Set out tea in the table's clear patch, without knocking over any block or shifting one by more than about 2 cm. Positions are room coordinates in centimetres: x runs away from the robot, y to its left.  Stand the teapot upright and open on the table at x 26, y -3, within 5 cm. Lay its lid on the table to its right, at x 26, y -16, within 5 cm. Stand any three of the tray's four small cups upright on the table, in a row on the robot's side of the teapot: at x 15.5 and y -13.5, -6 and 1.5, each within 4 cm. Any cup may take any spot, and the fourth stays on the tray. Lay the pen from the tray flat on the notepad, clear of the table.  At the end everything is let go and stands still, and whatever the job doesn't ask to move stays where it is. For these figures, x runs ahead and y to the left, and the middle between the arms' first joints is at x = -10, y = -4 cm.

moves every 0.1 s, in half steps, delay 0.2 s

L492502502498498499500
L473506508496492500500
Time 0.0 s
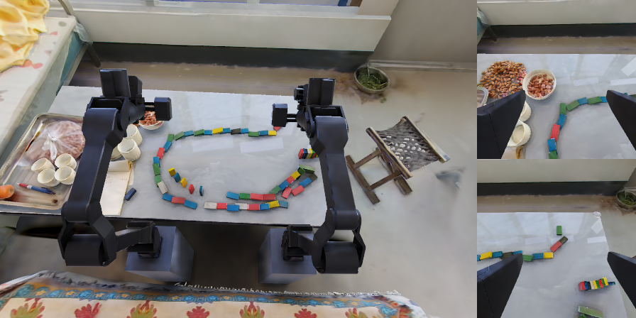C560 R549646376501564577600500498086 L433646380500563578600502498086

L443514517491482500500
L413522521485474499500
L384532521480466496500
L361540513476462494500
L341548499475456491500
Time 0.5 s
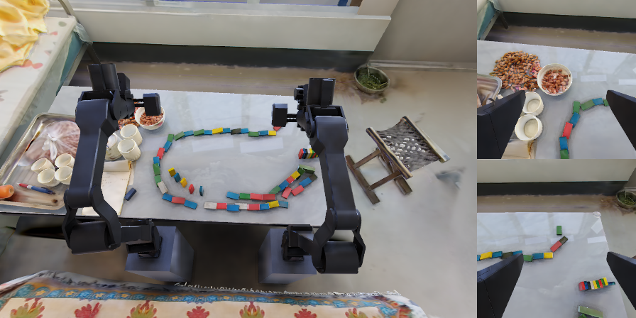C560 R549646376501564577600500498086 L417651384488571570599501515086

L325554482474452488500
L315560463474450486500
L315566442473450483500
L321570422477450480500
L332572403478450479500
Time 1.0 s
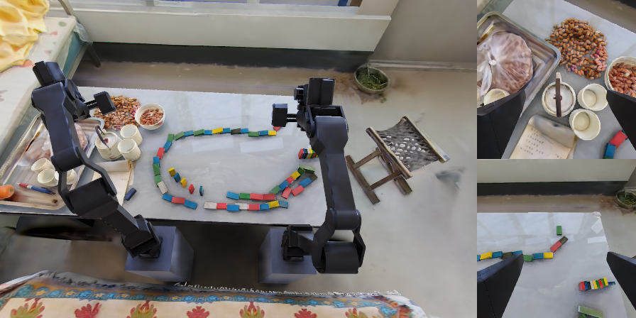C560 R549646376501564577600500498086 L373666378473586543584499554086

L350570390482452479500
L373564387486458479500
L398558391490462481500
L422548405491470484500
L448536428493478487500
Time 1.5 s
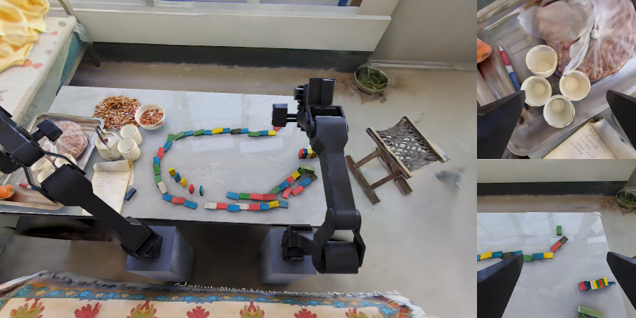C560 R549646376501564577600500498086 L337683351479596519556496583086

L471520457497488494500
L488506484
hold
hold
hold
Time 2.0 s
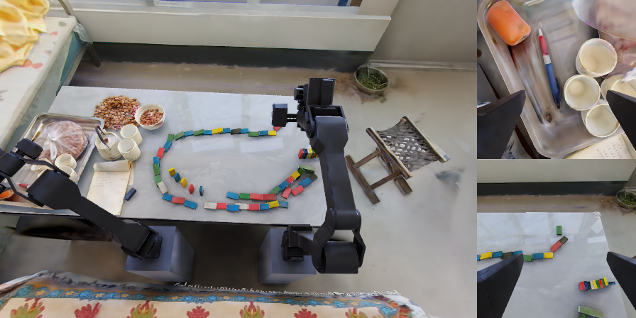C560 R549646376501564577600500498086 L330688341483597514546496588086

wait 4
L504512497501500498460
L507524495500500500460
L511530497500500500460
L511530497500500500477
L511528497
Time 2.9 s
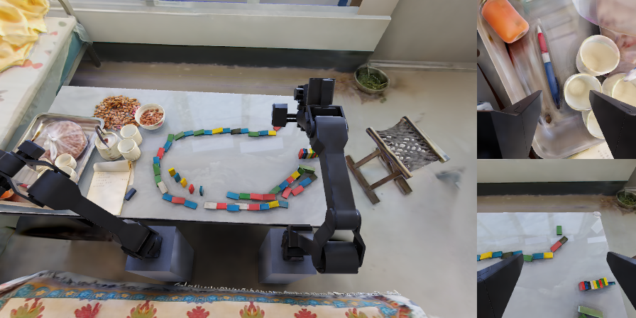C560 R549646376501564577600500498086 L332692340483597514547495588028

L511528497
L508520498
L503522499
L502526501
L502530501
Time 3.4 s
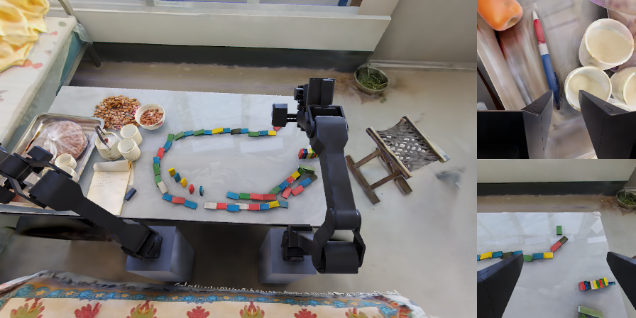C560 R549646376501564577600500498086 L334699340482597515547495588027

L501532498
L500524500
L500516500
L500512500
L500506500500500500473
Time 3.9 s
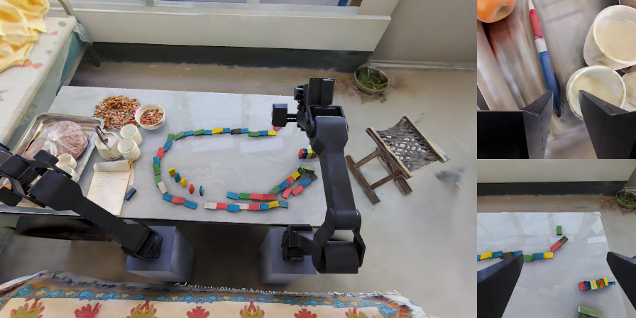C560 R549646376501564577600500498086 L334704340482597515547495588027

L501502498500500500473
L500500500500500500488
hold
hold
hold
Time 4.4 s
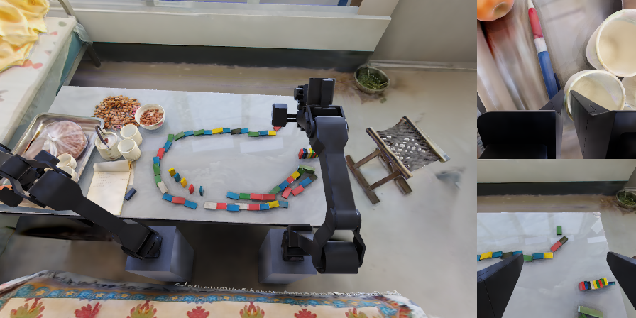C560 R549646376501564577600500498086 L334705340482597515547495588005

L499490497
L499478493
L498470492
L497468494
L496468495
L496466495
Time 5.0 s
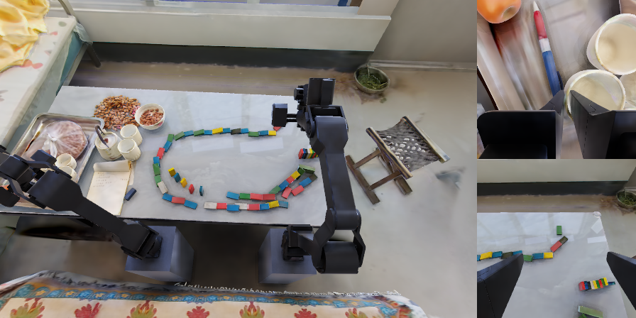C560 R549646376501564577600500498086 L333700338483598514547495588005

L498468495
L498470495
L500470496
L501468498
L504468500501500503496
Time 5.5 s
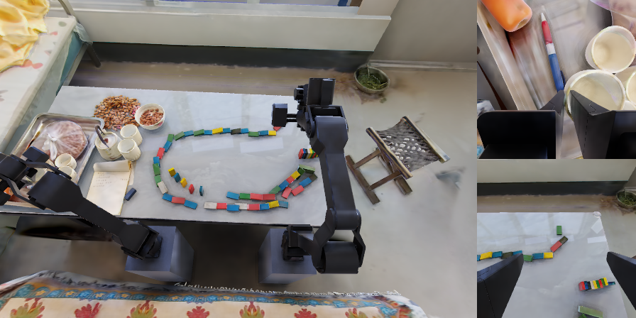C560 R549646376501564577600500498086 L333693337483598514547496588005

L503466499
L503468499503500504496
L503466499
L504468500
L504468497501500503496
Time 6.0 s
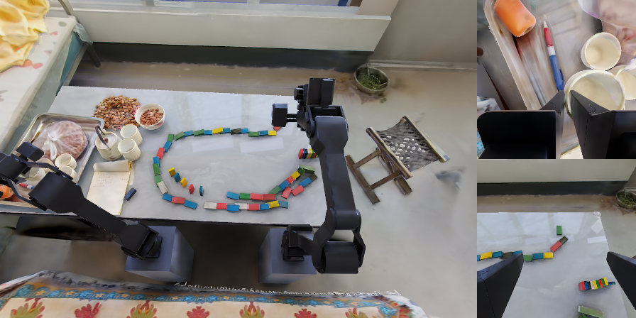C560 R549646376501564577600500498086 L333686337481597515547496588005

L503478499
L503478499
L503474499501500503496
L503468499
L504468500503500504496
